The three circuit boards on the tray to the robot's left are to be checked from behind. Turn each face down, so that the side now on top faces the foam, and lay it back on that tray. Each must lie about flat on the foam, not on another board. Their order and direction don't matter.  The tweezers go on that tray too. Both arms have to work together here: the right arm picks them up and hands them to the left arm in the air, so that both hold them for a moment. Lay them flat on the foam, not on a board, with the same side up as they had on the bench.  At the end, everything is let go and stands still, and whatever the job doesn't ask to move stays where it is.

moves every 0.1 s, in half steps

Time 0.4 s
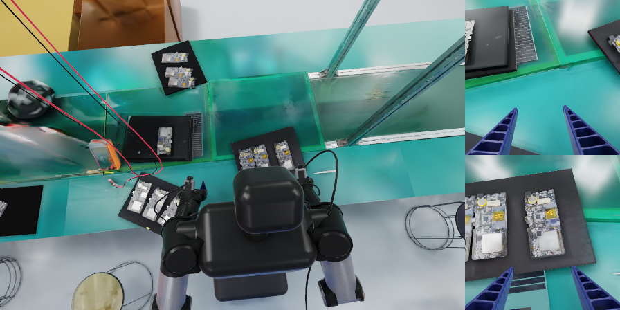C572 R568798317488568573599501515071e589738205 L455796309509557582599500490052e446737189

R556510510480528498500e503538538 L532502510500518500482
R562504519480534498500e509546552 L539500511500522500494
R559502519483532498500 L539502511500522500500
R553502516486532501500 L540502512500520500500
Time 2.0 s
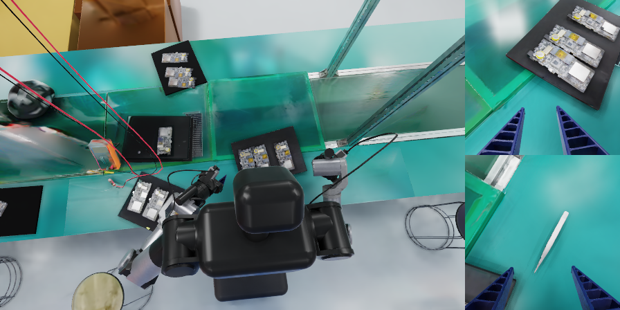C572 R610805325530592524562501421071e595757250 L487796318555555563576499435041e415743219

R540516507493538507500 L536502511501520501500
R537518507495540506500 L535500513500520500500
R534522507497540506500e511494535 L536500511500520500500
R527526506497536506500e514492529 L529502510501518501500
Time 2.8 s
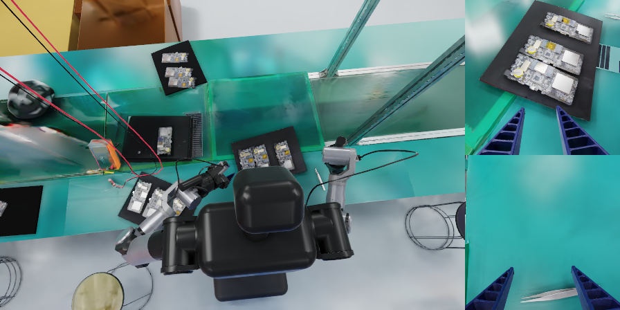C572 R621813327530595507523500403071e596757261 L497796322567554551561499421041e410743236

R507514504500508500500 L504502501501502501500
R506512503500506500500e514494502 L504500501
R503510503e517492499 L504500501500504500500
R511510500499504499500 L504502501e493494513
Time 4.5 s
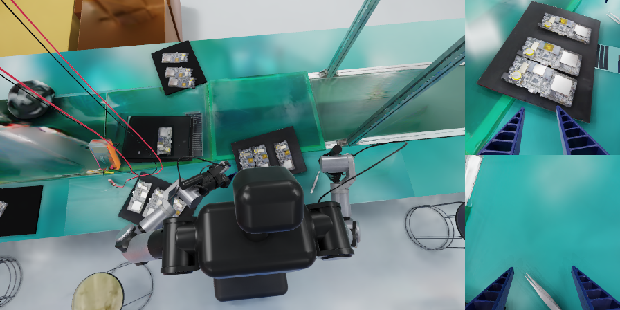C572 R616815324526595517554501416071e602754251 L499796322567554550560500420041e410743238

R476498478499464499500
R475500480499464499500
R475500483500464500500
R474502481500466500500
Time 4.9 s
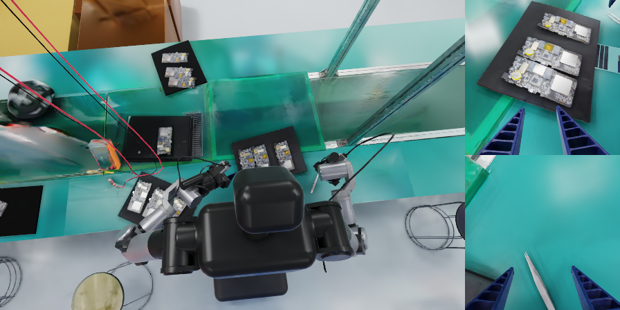C572 R611815321521595523574501432071e606751244 L499796322567554550560500420041e410743238

R475502480499466499500e527476471
R475504480499466499500e529474475
R481504482499470499500
R484504485499478501500
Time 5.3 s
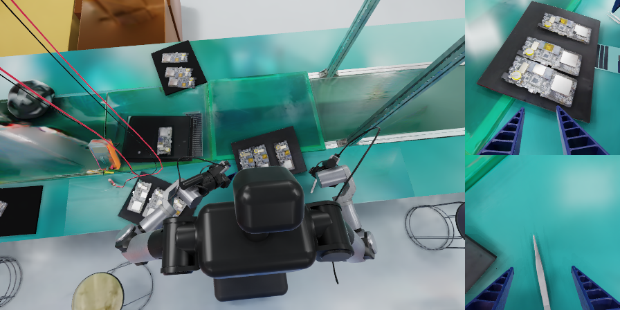C572 R606815318515595527587500450071e610747240 L499796322567554550560500420041e410743238

R488504489499484501500
R488504489499488499500
R487504491500490500500
R490504491500490500500
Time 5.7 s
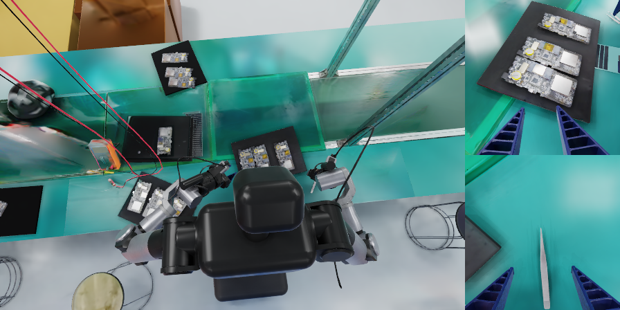C572 R604816317513595529590501457071e611746238 L499796322567554550560500420041e410743238

R491504489499490499500
R490502491499492499500
R494502495
R498502496
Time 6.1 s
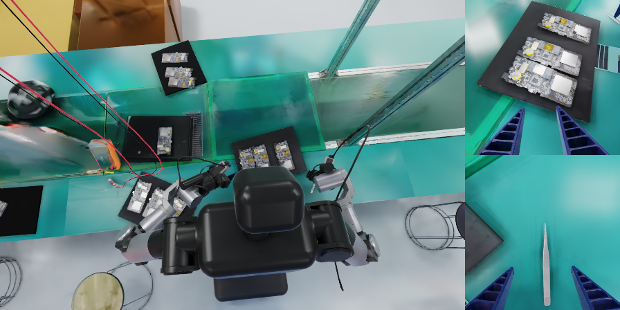C572 R602816315512595529592500461071e611745237 L499796322567554550560500420041e410743238

hold
hold
hold
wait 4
R503508500485500508460
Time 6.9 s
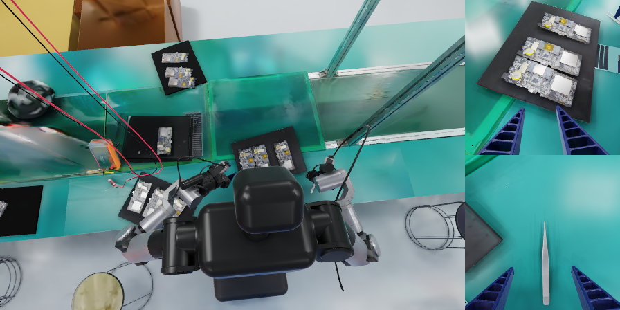C572 R602817314511596526592500461064e612745238 L499796322567554550560500420041e410743238

R506518497468500514460
R513518507467500513469
R507522504469500513488
R504522504482502508500
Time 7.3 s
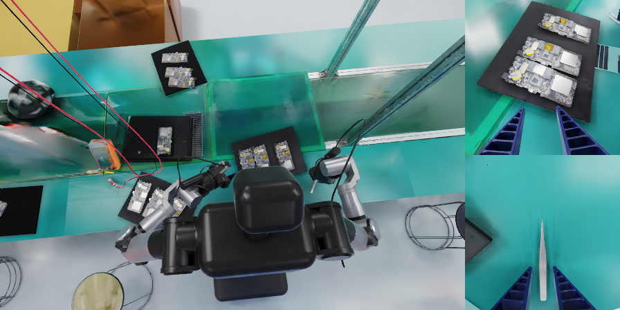C572 R603821314502600505592500462027e614745252 L499796322567554550560500420041e410743238

R503522503493502502500e514490521
R499514501500500500473e517486508
R500504500500498500473
R499500499500500500486
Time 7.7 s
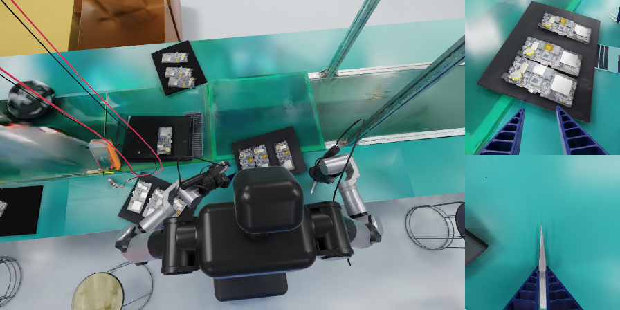C572 R603823315501600504593500462009e616744254 L499796322567554550560500420041e410743238

R500500500500500500492
R499470499500502500492
R499440499500502500492
R502446504
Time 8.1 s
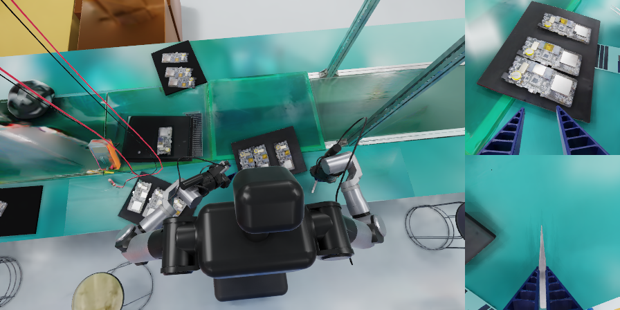C572 R603816314501600504592500461009e618742254 L499796322567554550560500420041e410743238

R489450506500506500492e528470517
R475442507499512501492e532464527
R474432514501510499492
R481458509
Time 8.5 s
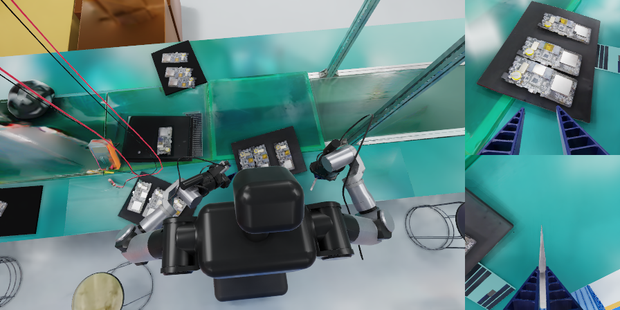C572 R599805315501600503589500455009e622737259 L499796322567554550560500420041e410743238

R467472516503504500492e513480531
R447474516500510500492e509482546
R436472523500510500492
R460482514
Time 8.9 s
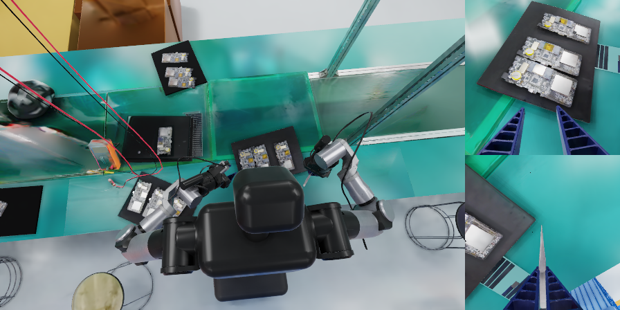C572 R589800319502600503586500449009e622735267 L499796322567554550560500420041e410743238

R455492516501504501492e499490540
R441496517500510500492e494488551
R430494523500508500492
R454494515
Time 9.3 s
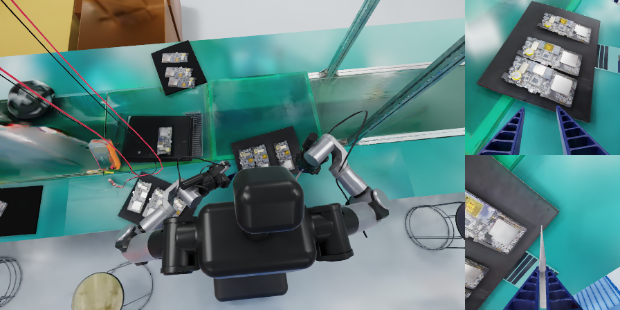C572 R578799322502600503583500444009e619735276 L499796322567554550560500420041e410743238

R453496516500506500492
R441496519501512499492e480492555
R427494523501510501492e476486562
R460494517
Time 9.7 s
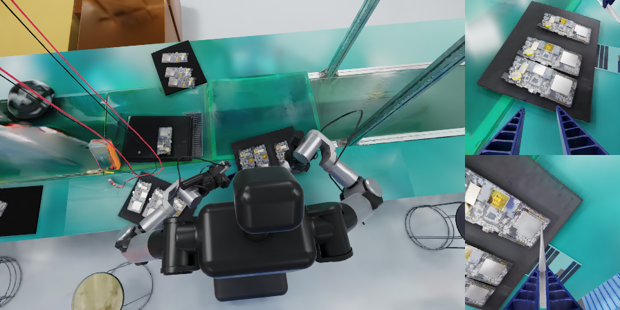C572 R567798325502600503579501438009e614735285 L499796322567554550560500420041e410743238

R454496515500506500492
R443496518499512499492e465496550
R427494523500510500492e460488558
R457496517
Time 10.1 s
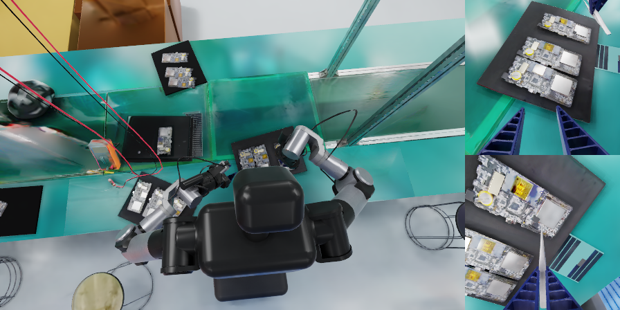C572 R556798329502600503574500433009e608734294 L499796322567554550560500420041e410743238

R454496515501506501492
R441496519500512500492e461490543
R426494522500510500492e451482553
R457494517
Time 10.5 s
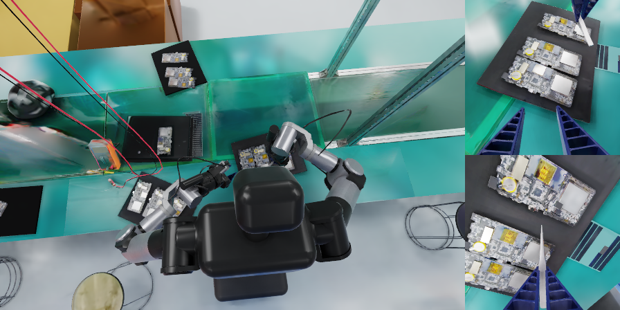C572 R545797332503600503569500428009e600733301 L499796322567554550560500420041e410743238

R454496515500506500492
R441496517500512500492
R427494517500510500492e447478543
R457496512500506500492e475466536
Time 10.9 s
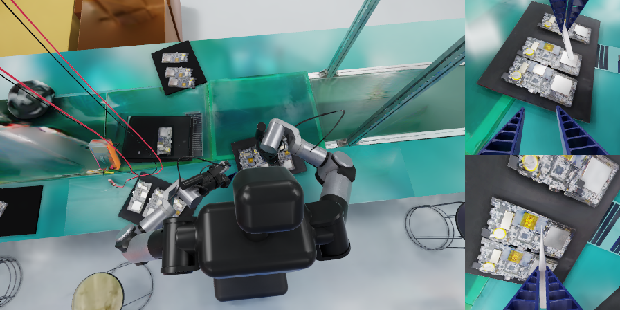C572 R533797335502600502564500424009e590732307 L499796322567554550560500420041e410743238

R456494509501506499492
R442496501501510499492
R423494498501510501492
R456496500500506500492e468476523
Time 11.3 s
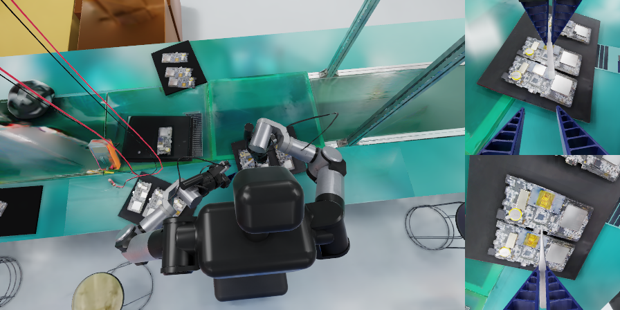C572 R521796334502600502559500420009e582730311 L499796322567554550560500420041e410743238

R460498490e473470524
R458498489
R448498480
R460496488
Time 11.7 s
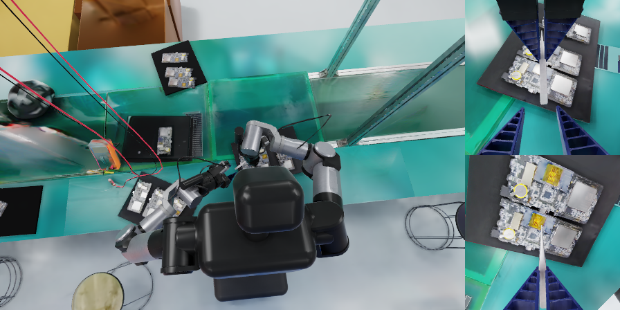C572 R513796332502600502559500419009e576727314 L499796322567554550560500420041e410743238

R479498494e484478515
R484498494e491472516
R487498493
R483498489
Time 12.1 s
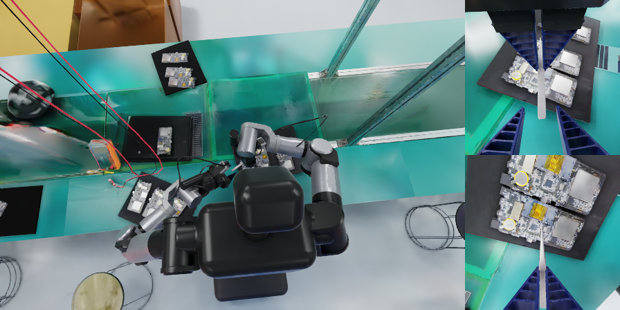C572 R509796330503600502559500419009e573724316 L499796322567554550560500420041e410743238

R484498491
R487498493e489482509
R488498495e491478510
R491498498
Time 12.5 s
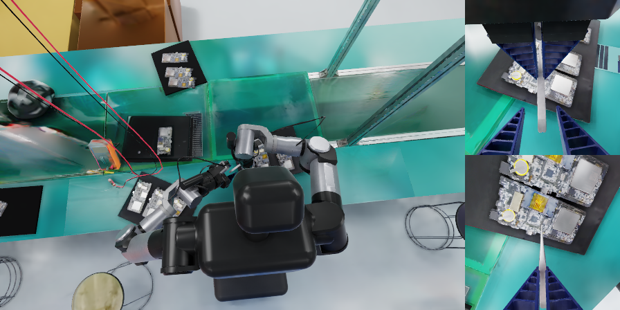C572 R507796328503600502559500419009e571722317 L499796322567554550560500420041e410743238

R491498495
R488498495
R493498499 L500502500500502500460
Re498484509 L500502500500502500460
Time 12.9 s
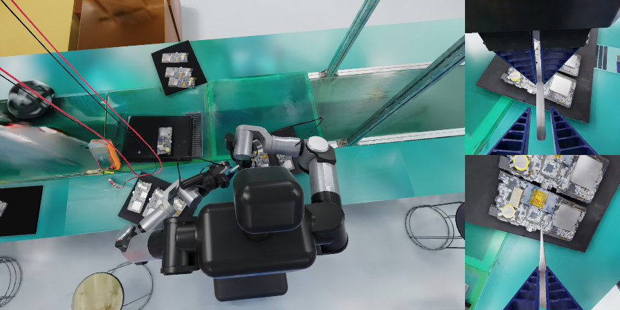C572 R505796327502600502559500419009e570722317 L499796322568554549559500419018e410743239

Re499484507 L499502501500500500474
L499500501500500500492
L499500501500500500492
L499500501500500500492
R501498501500500500528
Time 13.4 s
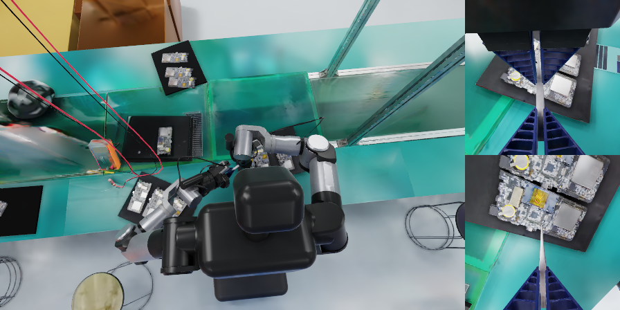C572 R505796327502600502559500419011e570720318 L499796322568554549559500419009e409742239

R500498500500500500528
R505486507501500501521 L475500483
R509472511502498504505 L453500462
R509474514502498504500 L457502464
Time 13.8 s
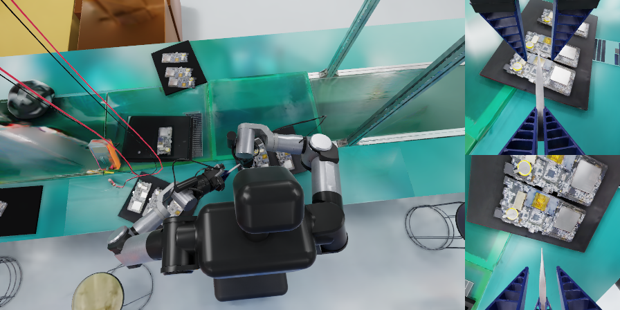C572 R507793329501600503560502420035e573719318 L493797318568554549559500419009e405737235

R499480507505494513500 L462500462500496500492
R490482502508488518500e542490498 L454498455500492500492
R489482500508488521500e547494497 L448502447499490501492
R494490497505492513500 L472500469500494500492
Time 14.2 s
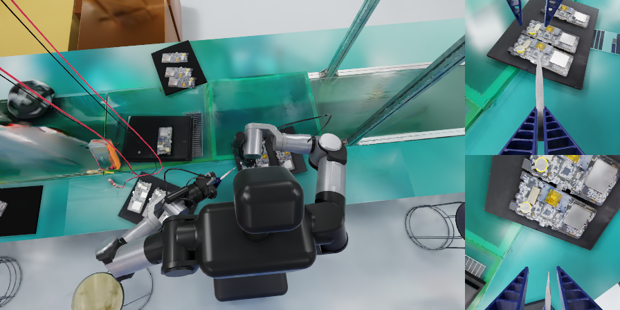C572 R505789330490599508564513424036e580717318 L484797310565555553563500422009e400728226

R491492498505494513500 L474500466499492499492
R483488498506490520500 L461498454500488500492
R483486498508488521500 L452504443500488500492
R490492496505492513500 L472500466499494499492
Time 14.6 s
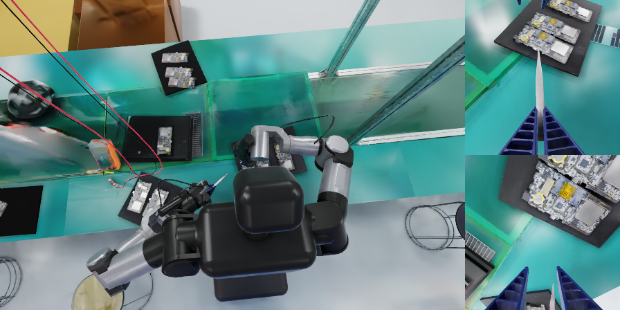C572 R503786330478597511567524429036e586718316 L476797301561554558568500427009e399720217

R488494495503492514500 L473502464497492500492
R483490498506490520500 L463498455500488500492
R483490498508490521500 L455504440499488499492
R488494495505494513500 L473502464500494500492
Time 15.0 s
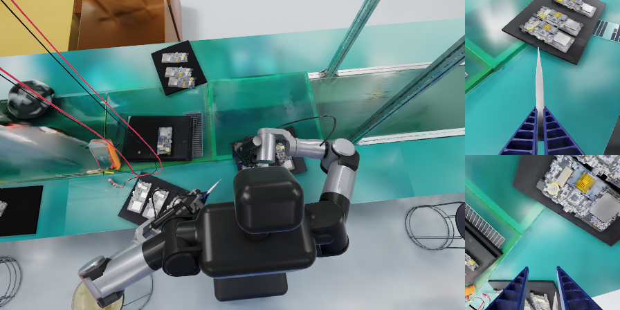C572 R500785330466593514568535435036e591719314 L469797293557554562573500432009e399711212

R488494495505494513500 L473506462499492501492
R481490497506490520500 L463500452500488500492
R483492495508488521500 L454504441497488500492
R490496496505494513500 L473504464499494501492
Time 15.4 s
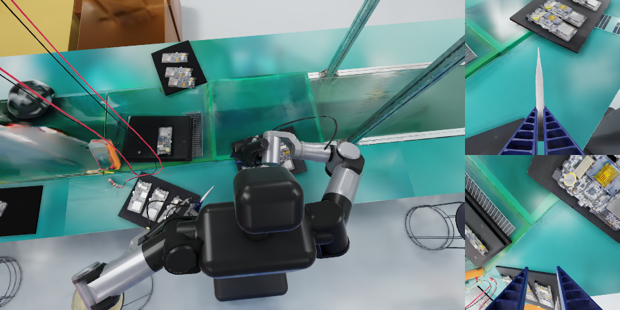C572 R497783330454588516567546442036e596721311 L462797284553554565578500437009e399703208

R487496493505494513500 L473504464499492501492
R480492495506490520500 L461500454500488500492
R481494494508488521500 L452506440497488500492
R490496496503494511500 L473504462499494499492
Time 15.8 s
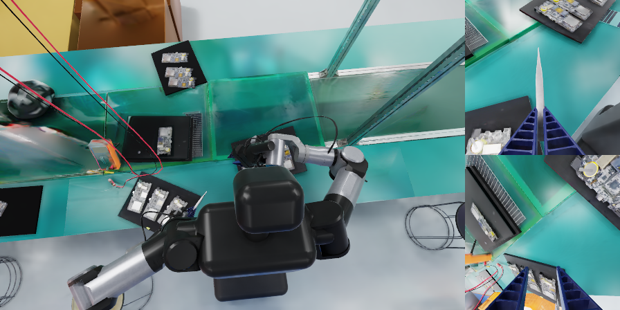C572 R494782329444581517565556448036e600723308 L454797276548554569582500443009e400697206

R488498495502494513500 L473504462499494499492
R480494495506490520500e516524477 L463500452500490500492
R483498495508490521500e517526472 L455506437497488500492
R487498496505494513500 L474504460497492500492
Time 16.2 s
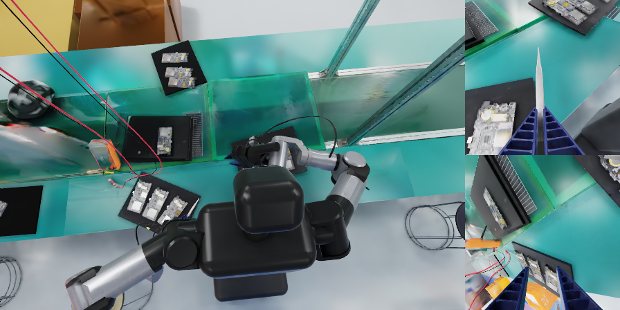C572 R490781328433573516561566456036e603727304 L447797267544554572586500448009e400694205

R489500498503494511500 L473506462497492500492
R483498495505490518500 L461506454500488500492
R483502492506490520500 L454512438499488501492
R491504495503496511500 L474506463497492500492
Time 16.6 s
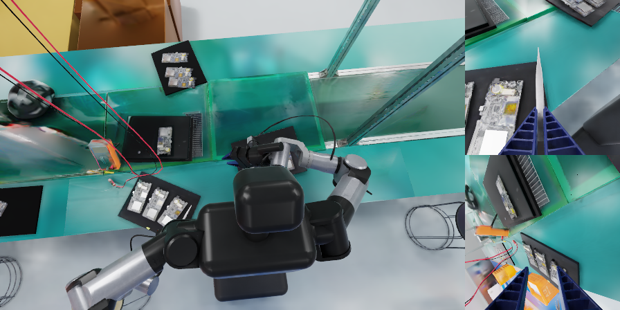C572 R487780327425564515556574463036e604728302 L439798258538554575589500454009e402693203

R488504495503494514500 L479520467497494500492
R479500494508490521500 L471534460500494500492
R486506495506492520500 L468538457500494500492
R480506492507488522500 L479544475
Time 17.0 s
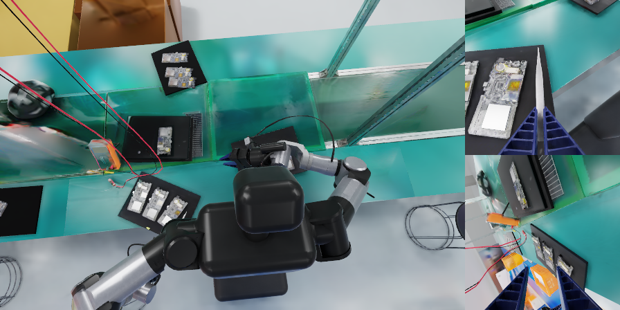C572 R482779326415551512547584472036e605731300 L434805251535554576591500458009e404698201

R474506493510486528500 L491556486
R476508494510488525500 L497536494
R483506498506492520500 L499510499
R480502498507492522500
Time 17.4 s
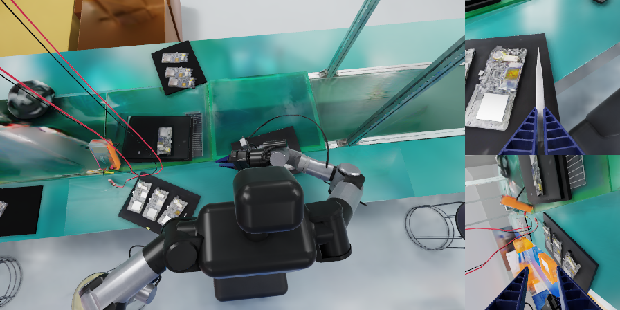C572 R478780324407536506534592483036e601739295 L433810250535554576591500458009e405704199

R474500495510488528500
R473504494508486529500
R473504500510486531500
R473504500510486531500
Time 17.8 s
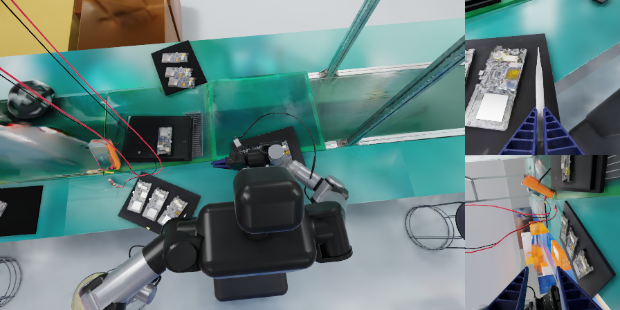C572 R471779322401514496514599495036e588751287 L433810250535554576591500458009e405704199

R474506498507488528500
R476508500505492521500
R480506501503494514500
R484502499502496507500
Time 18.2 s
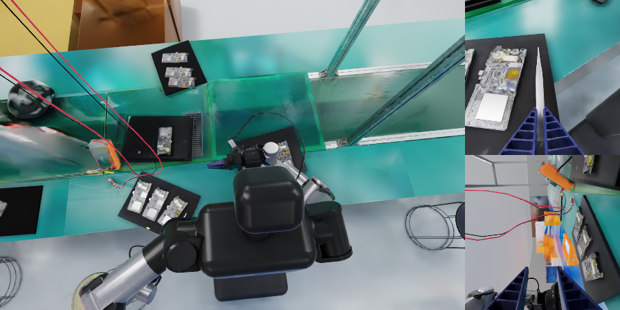C572 R467780321401500489500600500036e576754287 L433810250535554576591500458009e405704199

R486502501
R487500499
R489500498
R487502496
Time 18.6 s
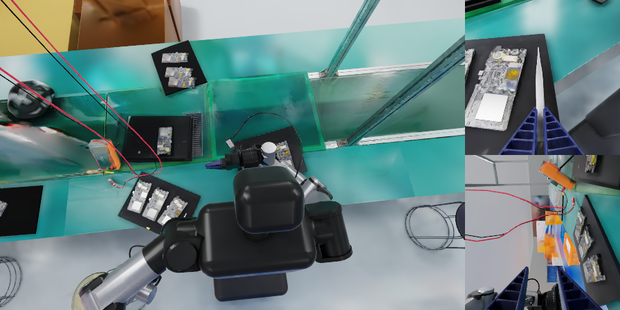C572 R464780321401499489499600500036e574754287 L433810250535554576591500458009e405704199

R486502498
R489502498e503496508
R494502500e506496508
R499506499
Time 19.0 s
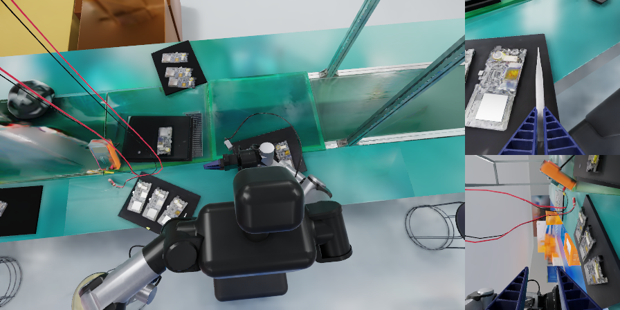C572 R463780320401499489499600500036e573753288 L433810250535554576591500458009e405704199

R500502500
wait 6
L499518499
L497536497
L496540499
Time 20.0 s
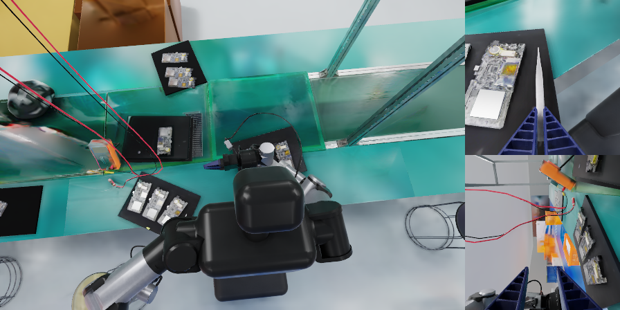C572 R463780320401500489500600500036e573753288 L433815250535554576591500458009e406708199

L497536500
L497526500
L497520500
L497512500500498500514
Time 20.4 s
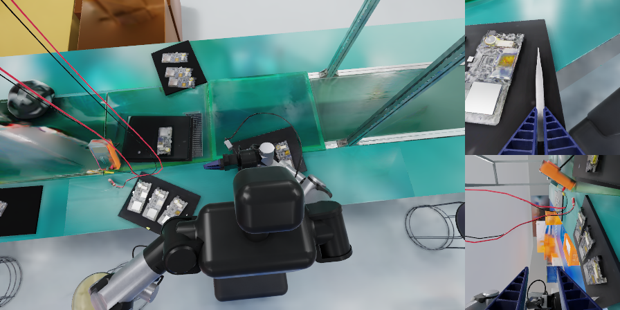C572 R463780320401500489500600500036e573753288 L433819250535554576591500458010e407712199

L500504500500498500512
L500476500494504503508
L499450501490508505500
L498446514481512512540
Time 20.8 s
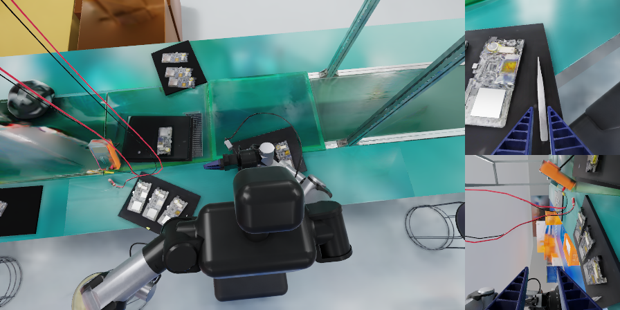C572 R463780320401500489500600500036e573753288 L432814250536560571589501455026e404704202

L501456525472512518540
L505468545471514517540
L506482552471514517527
L502492557472514518515
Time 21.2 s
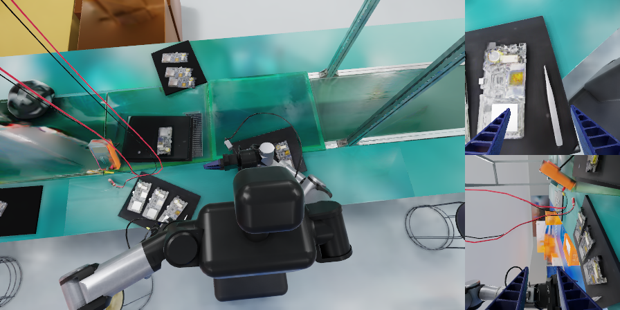C572 R463780320401500489500600500036e573753288 L431810258532579552584502446077e399690207

L502494557472514518505
L498494561474512520500
L494494565474512522500
L493494570474504522500e487582523
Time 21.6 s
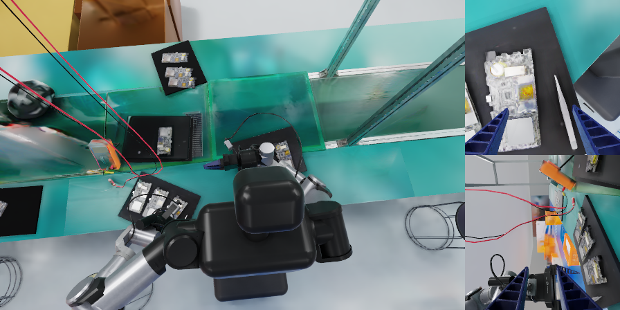C572 R463780320401500489500600500036e573753288 L431810268523592531580500440079e403698202

L495492571475498521500e469580564
L500494541486500512500
L500500535489500509500
L497508527481498512500
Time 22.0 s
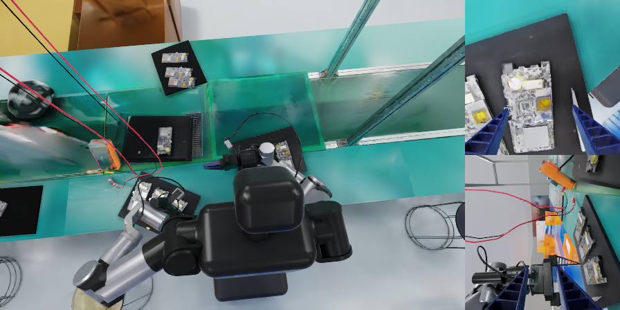C572 R463780320401500489500600500036e573753288 L430810276513598518581500441079e398710212

L497504538485498513500
L500504524490500507500
L501510514494500503500
L497516506494496503500
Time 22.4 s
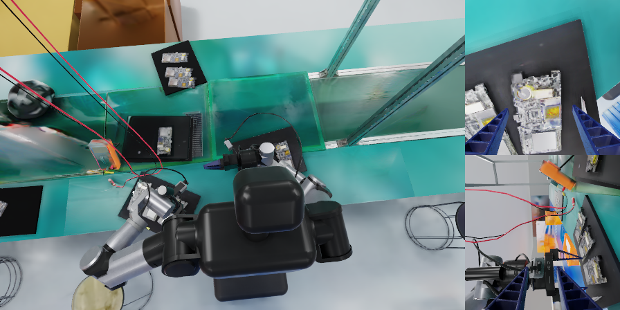C572 R463780320401500489500600500036e573753288 L430811281507599511581500442079e397718222

L499514504494496503500
L499512504494498503500
L499512504494498503500
L499512504
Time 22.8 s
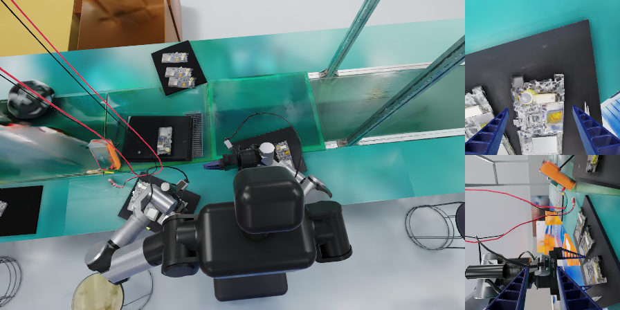C572 R463780320401500489500600500036e573753288 L430814282505600508582500443079e398722225

L499512504496498502500
L497508503
L500504503
hold
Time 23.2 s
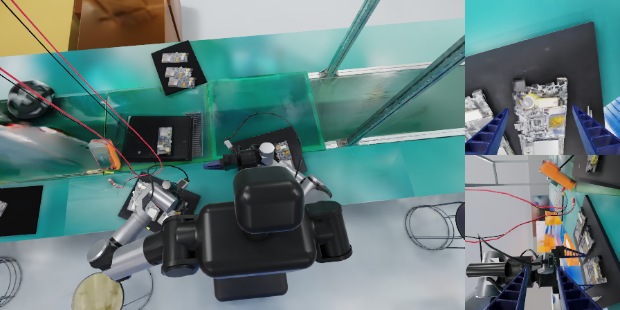C572 R463780320401500489500600500036e573753288 L430815282505600507583500444079e398724226

hold
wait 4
L499514501
L500528503499498501500
L502528504
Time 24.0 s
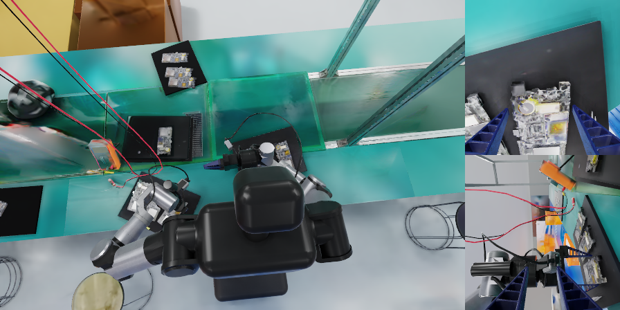C572 R463780320401500489500600500036e573753288 L430819283504600506583500445079e399726227

L501520501
L499510501500500500460
L501502501500500500460
L501500501501502499460
